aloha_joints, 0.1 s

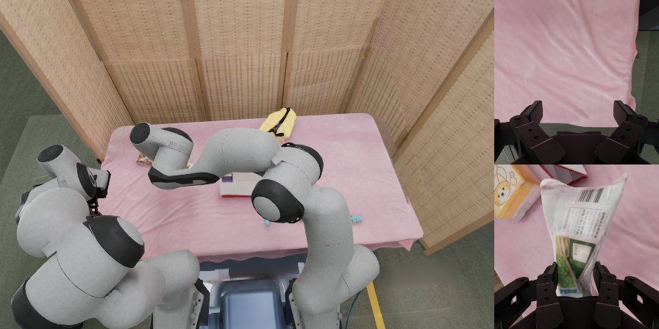R joints 29 29 29 -96 -35 121 142, 450 267 205, 26 -11 -96, -88 39 -28, 41. L joints 18 -21 26 -152 13 132 76, 284 527 205, -1 0 -100, -100 -7 1, 85. Camera -168 -22 1184, 54 2 -84, 1 -100 -1
[0.321, -0.371, 0.457, -2.657, 0.218, 2.304, 1.319, 1.00, 0.502, 0.510, 0.506, -1.671, -0.608, 2.103, 2.475, 0.48]

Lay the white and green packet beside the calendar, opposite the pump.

[0.321, -0.371, 0.457, -2.657, 0.218, 2.304, 1.319, 1.00, 0.532, 0.607, 0.462, -1.684, -0.687, 2.204, 2.542, 0.02]
